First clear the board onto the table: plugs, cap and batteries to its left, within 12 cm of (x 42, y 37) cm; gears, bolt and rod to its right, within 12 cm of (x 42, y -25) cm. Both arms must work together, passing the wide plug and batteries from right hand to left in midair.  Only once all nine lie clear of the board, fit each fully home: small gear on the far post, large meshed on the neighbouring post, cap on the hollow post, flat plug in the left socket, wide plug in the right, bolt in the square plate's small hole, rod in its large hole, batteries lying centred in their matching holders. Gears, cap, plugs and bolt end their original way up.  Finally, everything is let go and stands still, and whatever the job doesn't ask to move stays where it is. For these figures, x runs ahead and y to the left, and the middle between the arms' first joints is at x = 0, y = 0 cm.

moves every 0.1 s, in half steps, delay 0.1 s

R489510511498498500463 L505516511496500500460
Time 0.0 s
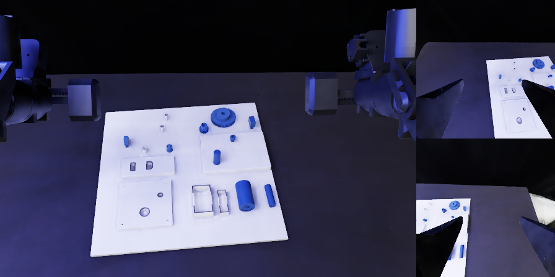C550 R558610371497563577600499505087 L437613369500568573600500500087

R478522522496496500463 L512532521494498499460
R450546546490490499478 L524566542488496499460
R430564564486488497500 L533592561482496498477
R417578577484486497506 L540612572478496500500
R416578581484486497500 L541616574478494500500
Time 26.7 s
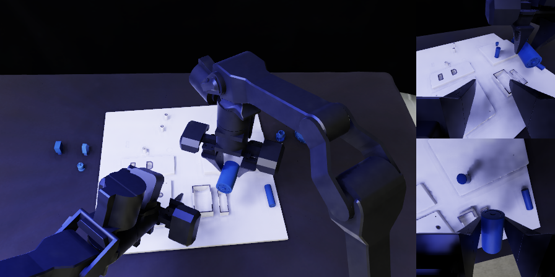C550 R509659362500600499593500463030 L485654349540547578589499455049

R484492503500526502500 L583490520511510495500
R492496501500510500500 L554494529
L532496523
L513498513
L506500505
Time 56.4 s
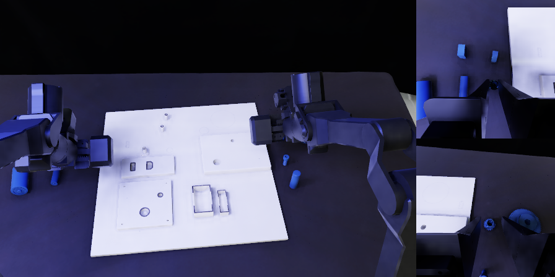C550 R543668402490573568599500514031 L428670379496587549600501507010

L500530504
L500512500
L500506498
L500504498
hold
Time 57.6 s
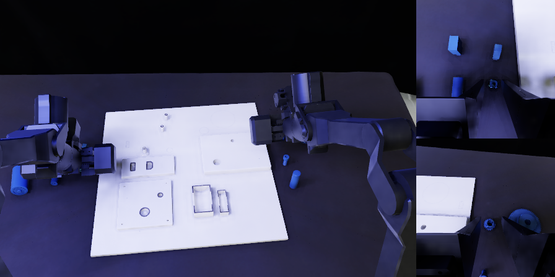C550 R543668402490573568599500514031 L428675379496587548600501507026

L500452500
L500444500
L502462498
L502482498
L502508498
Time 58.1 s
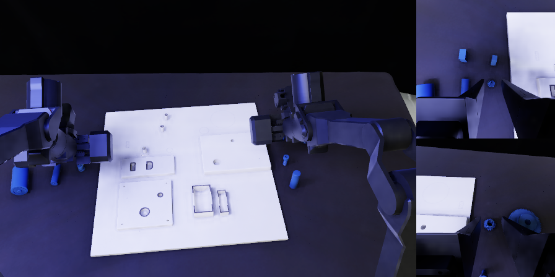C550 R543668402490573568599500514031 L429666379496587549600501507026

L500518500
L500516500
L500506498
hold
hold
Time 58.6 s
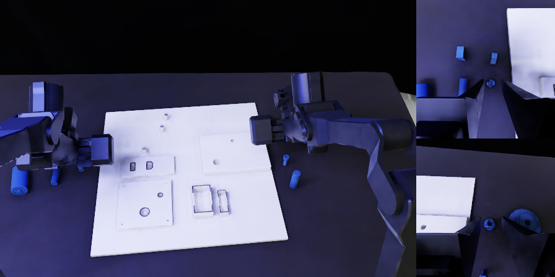C550 R543668402490573568599500514031 L429668379496587549600501507026

hold
L500518500
L500534502
L498538500
L498530502
L500516500
L500506500
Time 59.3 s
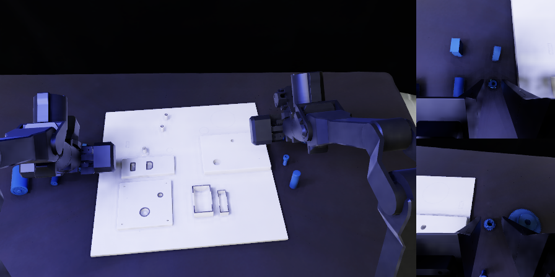C550 R543668402490573568599500514031 L428675379496587549600501507026

L500502500500500500482
L500500500500500500482
L500502500500500500495
hold
hold
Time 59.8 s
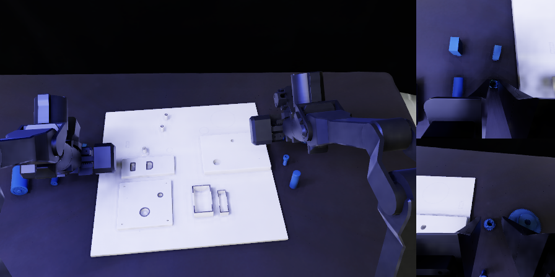C550 R543668402490573568599500514031 L428675379496587549600501507010

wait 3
L500484500
L500470498
L522450506500506500500
L541438514500510500500
L580448525500520500500
L606466532500526500500
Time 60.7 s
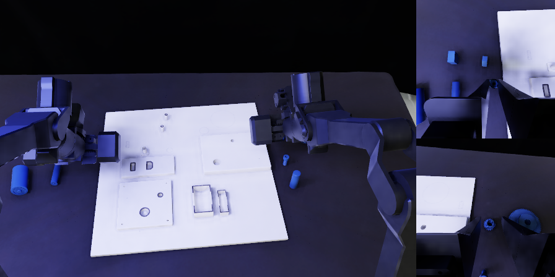C550 R543668402490573568599500514031 L434666381499587549600501502010

L619482537500530500500
L615488537500530500500
L592506530500524500500
L570518524502518500500
L535528511500510500500
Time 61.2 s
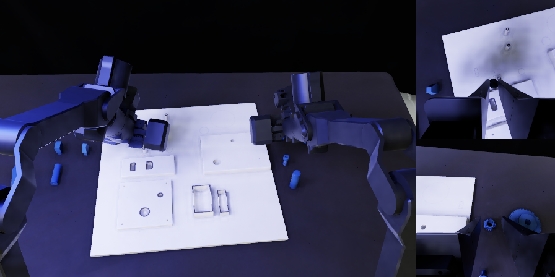C550 R543668402490573568599500514031 L460664389509588547598501479010

L514524505
L500514502
L500506500
hold
hold
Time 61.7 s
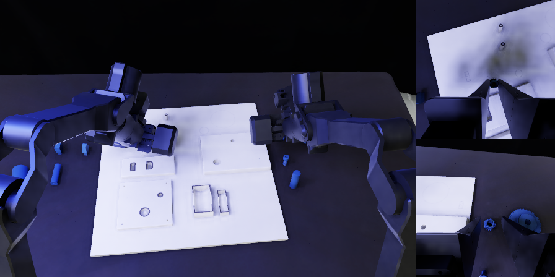C550 R543668402490573568599500514031 L463668390511588547597501476010

hold
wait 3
L500502500
L500506500
L502508496
L500508498
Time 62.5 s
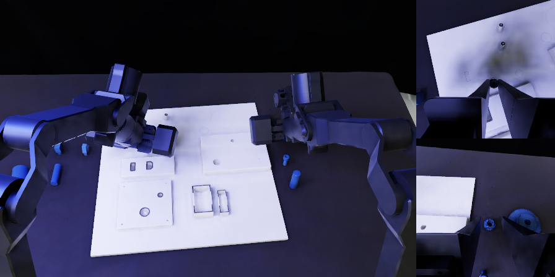C550 R543668402490573568599500514031 L463668390511587547597501476010

L498508498
L498510500
L500510500
L500510500
L500510500
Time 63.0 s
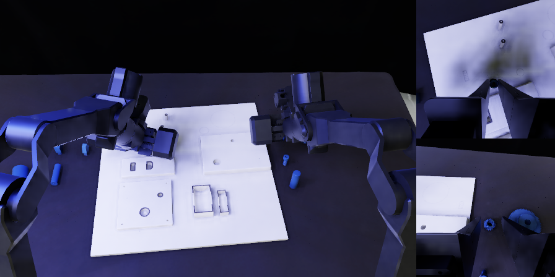C550 R543668402490573568599500514031 L463670390511587547597501476010

L500508500
L498506498
L500504498
L500504498
hold
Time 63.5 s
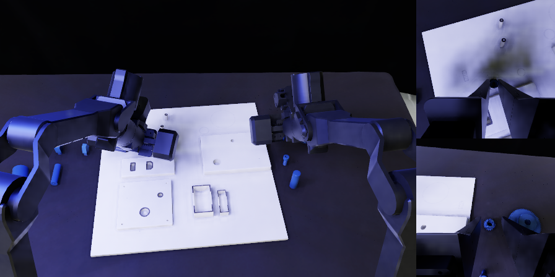C550 R543668402490573568599500514031 L463671390511587548597501476010

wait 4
R500516502 L500502498500500500516
R498534504 L500500498500500500516
R498540502 L500500500500500500509
R498534500
R500518498 L500482500
R500508498 L500468500
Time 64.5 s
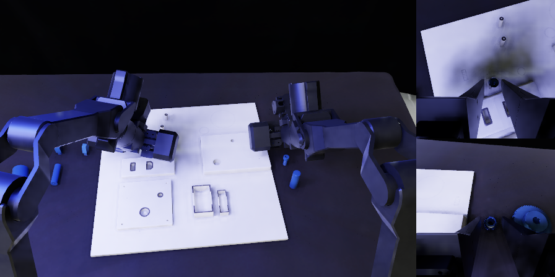C550 R543674403490572568599500514031 L463671390511587547597501476025

R500504498500500500478 L484452501500496500500
R500500500500500500478 L468442501500492500500
R500502498500500500492 L430460502500484500500
L401482503502478500500
R500482500 L381498503500472500500
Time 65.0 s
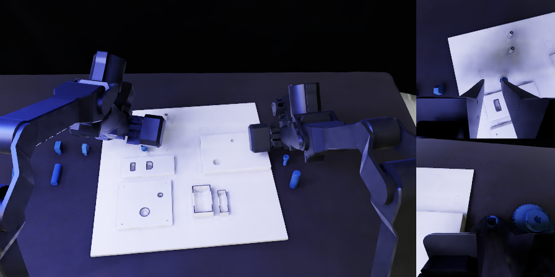C550 R543674403490572568599500514012 L454661390507587548599501484025

R500466500 L379498503500472500500
R471448505500496500500 L397498503500478500500
R443440511500490500500 L415498502500482500500
R402454519500482500500 L447498503502488500500
R377472523502478500500 L468500501502492500500
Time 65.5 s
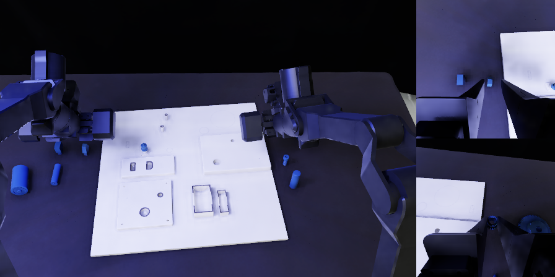C550 R535665404487573567598500519013 L428661391497587548600501504025

R363488526502476500500 L488500501
R361490526500476500500 L494500499
R365492526500478500500
R363490526500478500500
R365492526500478500500
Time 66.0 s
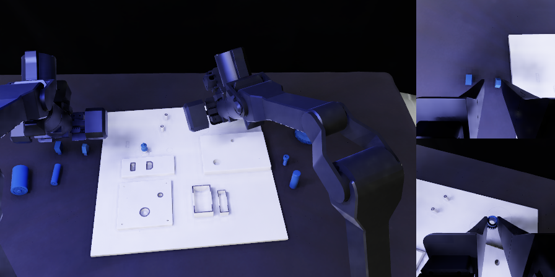C550 R501662411473572564592500538013 L425661391496587549600501506025

R365492526500476500500
R390508520500480500500
R412522516500484500500
R451530510500492500500
R480530504
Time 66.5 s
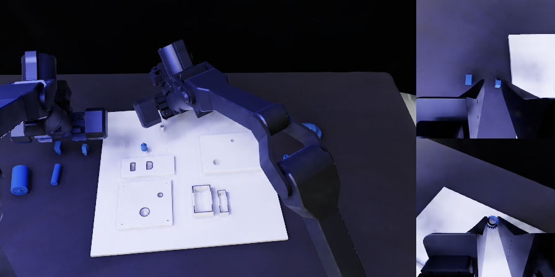C550 R474664416463573558585500553013 L425661391496587549600501506025

R498518502
R500508500
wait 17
R500504500
R500508500
R500508500
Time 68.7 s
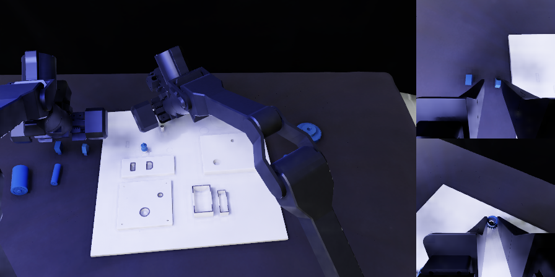C550 R473667416463573558585500553013 L425661391496587549600501506025

R500508500
R500510500
R500510500
R500510500
R500510500
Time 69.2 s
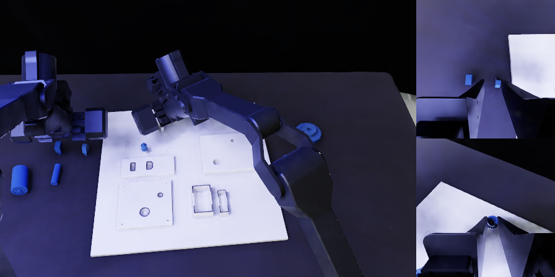C550 R473670416463573558585500553013 L425661391496587549600501506025

R500508500
R500506500
R500508500
R500508500
R500508500
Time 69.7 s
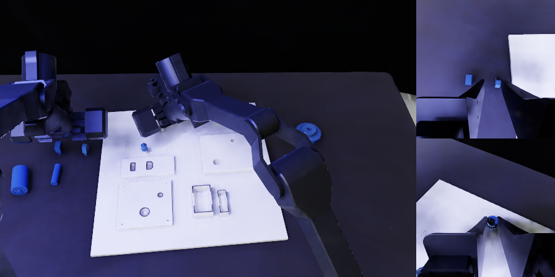C550 R473671416463573558585500553013 L425661391496587549600501506025

R500508500
R500508498
R500506500
hold
hold
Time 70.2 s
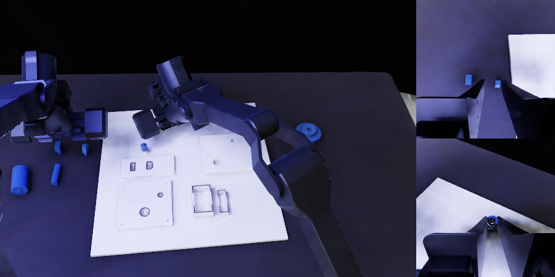C550 R473673416463572558585500553013 L425661391496587549600501506025

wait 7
R500500498500500500516 L508500501498506500500
R500502500500500500516 L516500501498514500500
R500500500500500500509 L518512504500520500500
L520524506502520500500
R500480500 L512528503500512502500
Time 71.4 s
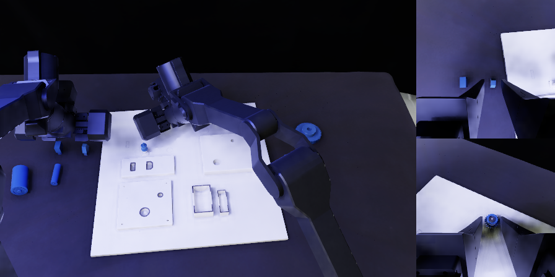C550 R473674416463573558585500553026 L428662391501587549600501496025

R500462500 L506522501
R526454496500504502500 L500512500
R553456495498510500500 L500504500
R595476489496518498523
R624492485494522499523
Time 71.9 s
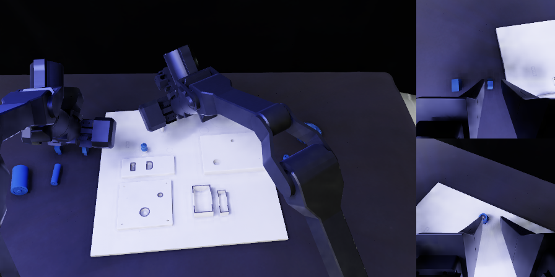C550 R480665415466573559587501550033 L430666392503587548600501492025

R638502484492524499510
R640504485492526497500
R638502482494526497500
R638504482494526497500
R638506482492526497500
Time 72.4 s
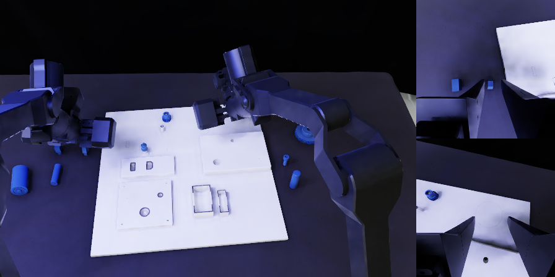C550 R514665411480577561596501530049 L430666392503587548600501492025

R638502484492526497500
R638502484492524497500
R636504482492524499500
R618506485494522499500
R600510487496520500500
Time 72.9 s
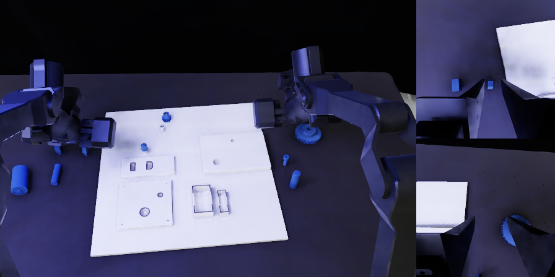C550 R549665407495581558600501507049 L430666392503587548600501492025

R563512492498512498500
R537514495498506498500
R512510497
R504504498
hold
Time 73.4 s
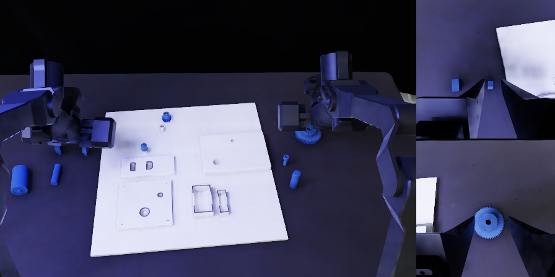C550 R561668405501582557600500499049 L430666392503587548600501492025

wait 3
L500518502
L500534500
L498538500
L500532502
L500518502
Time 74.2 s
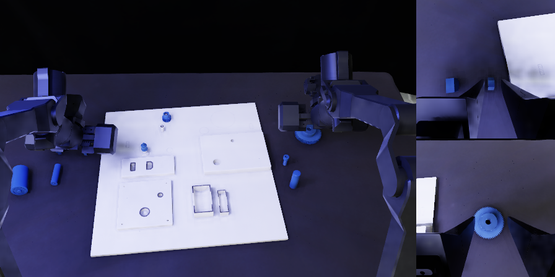C550 R561668405501582557600500499049 L430672392503587549600501492025

L500506500
L500500500500498498481
L500500500500498498481
L500502500500500500495
hold
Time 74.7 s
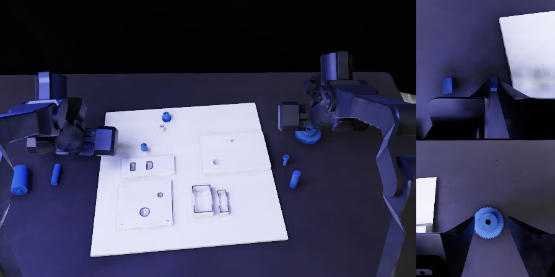C550 R561668405501582557600500499049 L429673392503587549600500493007

hold
hold
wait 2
L500486500
L500470500
L511448495500498498500
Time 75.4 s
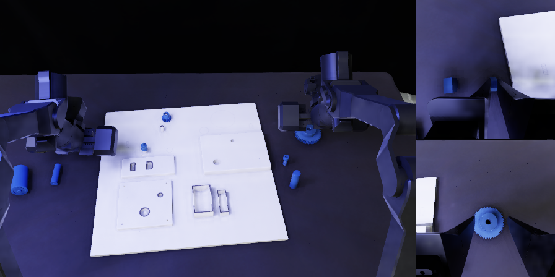C550 R561668405501582557600500499049 L429672392503587548600501493007

L521438490498496498500
L557452473495490493500
L586468462493486491500
L603490451491484489500
L605504449491484491500
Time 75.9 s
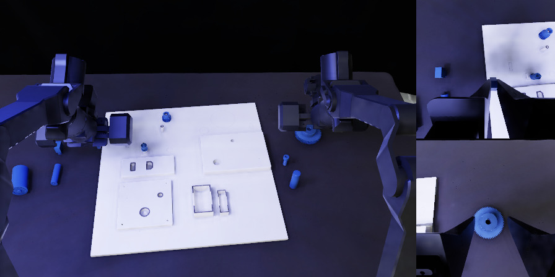C550 R561668405501582557600500499049 L442661386503589545600496500007

L584522461493488491500
L559536473495490493500
L527536488496494498500
L510530497
L500514502
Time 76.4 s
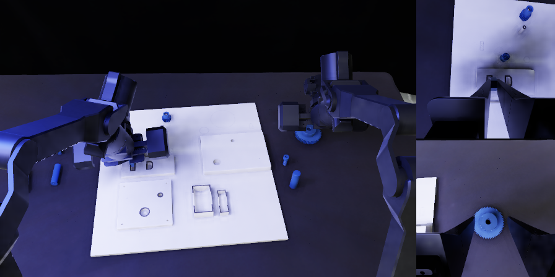C550 R561668405501582557600500499049 L458667378503591541599492509007

L500504500
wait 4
L500502500
L498508500
L500510500
L500508502
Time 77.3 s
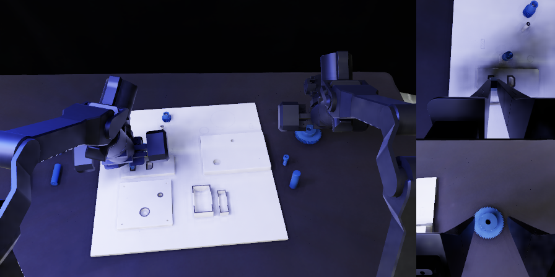C550 R561668405501582557600500499049 L458669378503591541599492510007

L500506502
L498506500
L496506500
L492504499
L494504499
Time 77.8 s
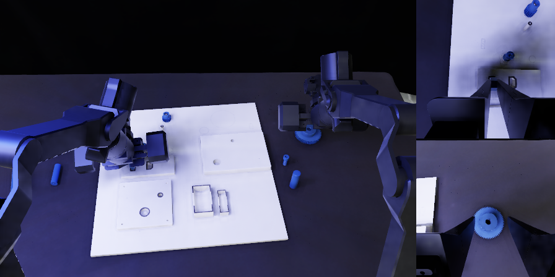C550 R561668405501582557600500499049 L458670379503591541599492509007

L498502500500500504500
L500502502499500508500
L502506502501500510500
L502508502503500508500
L502508500503500506500
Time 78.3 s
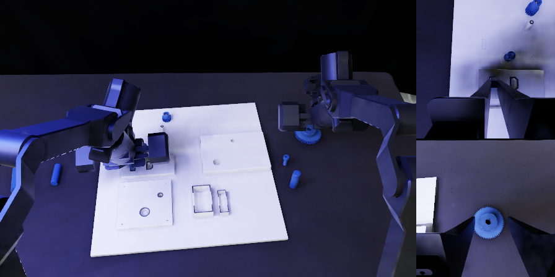C550 R561668405501582557600500499049 L458670379499591542600497509007

L502508498508500505500
L502508496510500505500
L500508498512500505500
L500506500506500503500
hold
